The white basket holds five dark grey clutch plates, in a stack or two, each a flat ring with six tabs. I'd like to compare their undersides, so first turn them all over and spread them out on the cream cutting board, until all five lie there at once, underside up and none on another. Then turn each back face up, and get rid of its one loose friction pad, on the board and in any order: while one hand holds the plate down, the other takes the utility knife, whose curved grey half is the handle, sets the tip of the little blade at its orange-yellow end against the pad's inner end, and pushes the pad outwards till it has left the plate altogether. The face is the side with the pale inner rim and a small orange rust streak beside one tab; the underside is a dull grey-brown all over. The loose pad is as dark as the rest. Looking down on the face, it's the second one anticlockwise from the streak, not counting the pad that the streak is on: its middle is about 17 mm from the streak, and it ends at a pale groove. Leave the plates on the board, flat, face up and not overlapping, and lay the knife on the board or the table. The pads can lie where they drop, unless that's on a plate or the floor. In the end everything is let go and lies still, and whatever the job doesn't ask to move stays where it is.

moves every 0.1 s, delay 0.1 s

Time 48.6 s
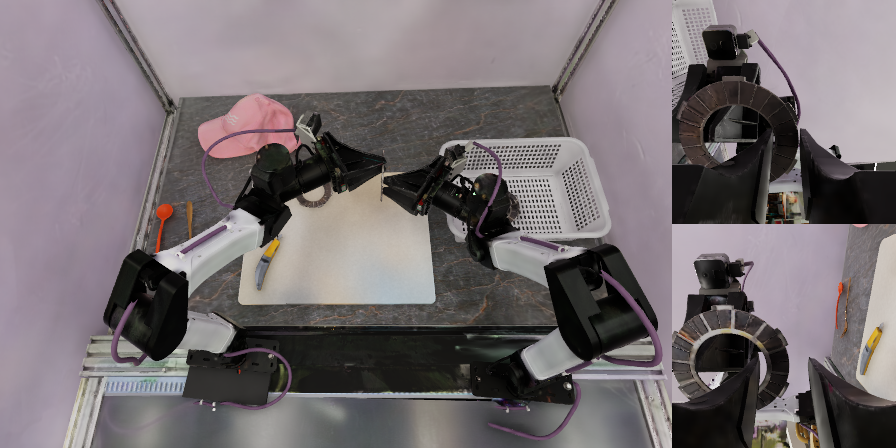C563 R513676364418498557502600507039 L510656361590497543501400492020

R507499500501500499500 L494503499498499501490
R514499500502501498500 L488504500498499502490
R523503501505502492500 L480514498494496506490
R529508500507503486500 L474522496490494511490
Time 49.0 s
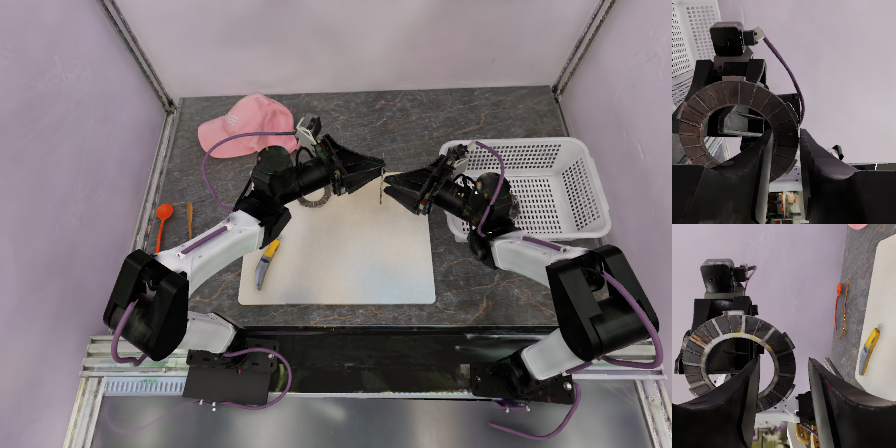C563 R516675366419498559504600508039 L509659361590499544502400494020

R536520500510503475495 L464543492483489520490
R541532500512503466495 L459561490478485528490
R545540501513501457500 L452580485474481538490
R546542502515499452500 L447592481472480545490
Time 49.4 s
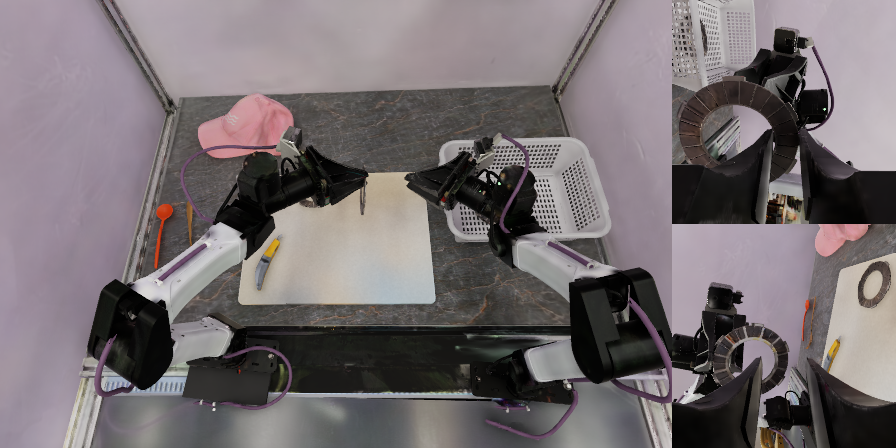C563 R527678367424508565524596516035 L500666359584516552516401505020

R548539500515495448500 L441592477474480551490
R550540497514492446500 L437588473476482554490
R550534498513490448500 L441570474482486552490
R551528500512489451500 L447549476488491548490
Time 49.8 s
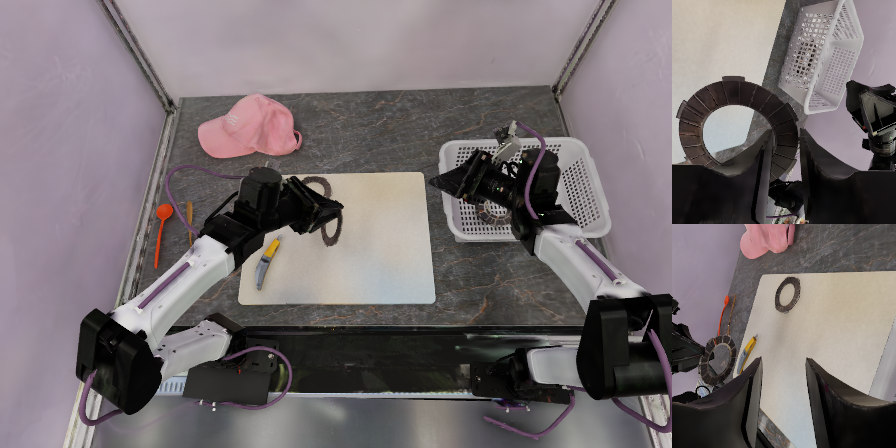C563 R543684370435533568568566533035 L484693352551565556556425536020

R550522502510487454500 L453533482493494544490
R550518503509486456500 L456529485495496543490
R548519504507484457500 L461530487495498543490
R548523504504483458500 L464530488495500542490
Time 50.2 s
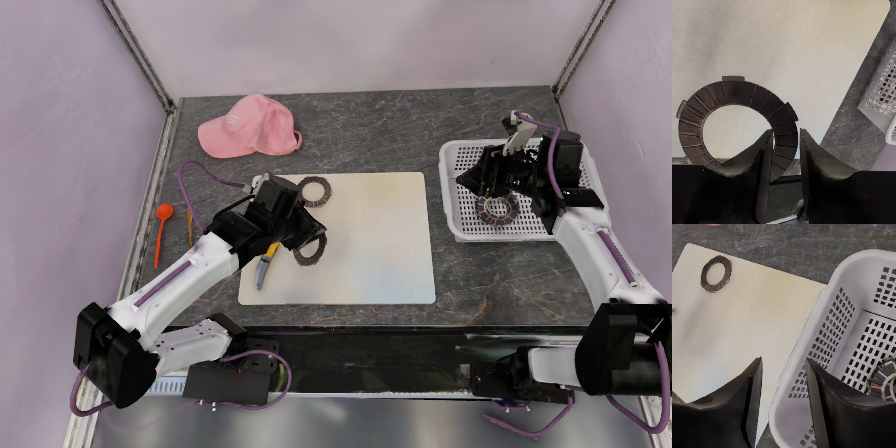C563 R556684373444546569583533545035 L476701348526580554576449540020

R547524504501480460500 L472528490497502538490
R547522504500478461500 L480525493499503534490
R546519505499477463500 L485527493499505528490
R544518505498477466500 L488529494498505525490
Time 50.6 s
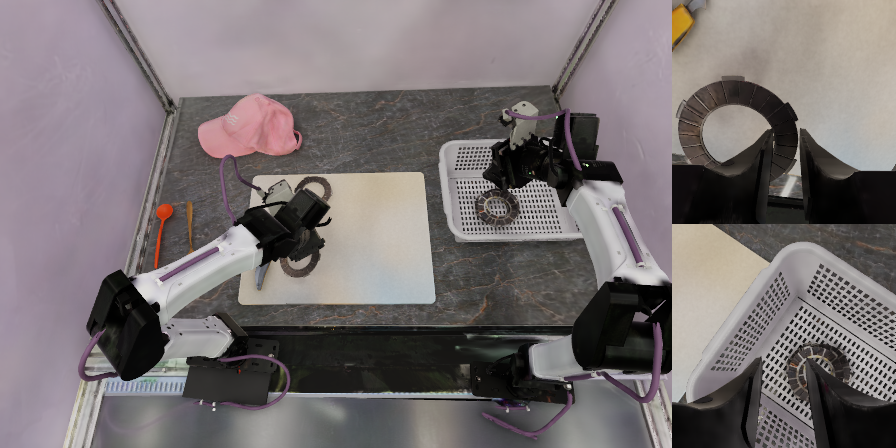C563 R570685377455561565581498559035 L472711344501586550590477537020

R541518509497479471500 L489529494498504519490
R538519512496482476500 L490531494498503516490
R532527512493486483500 L484530491496502514490
R526534511491490488500 L478528487495501514490
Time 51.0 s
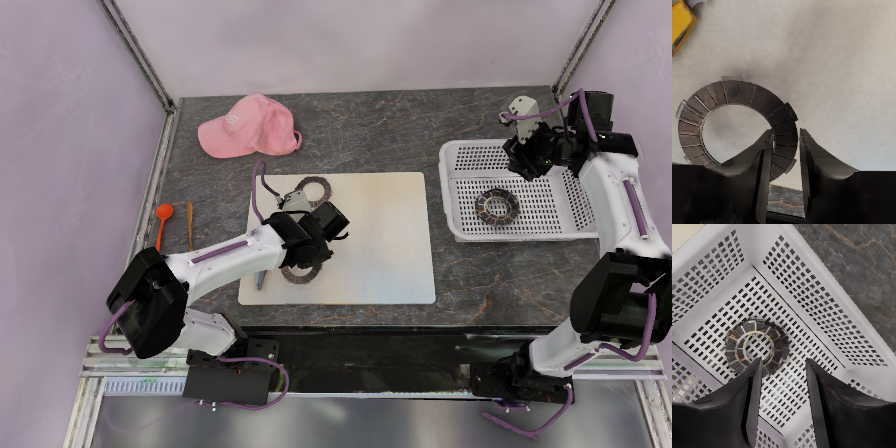C563 R582687383463572559566476571035 L473720342491587549594491533020

R517548507487493495500 L479518490496500512490
R510558503484496499500 L482510492497500510490
R505567498481497502500 L485504496498500508490
R502570495480498503500 L486503497499500508490
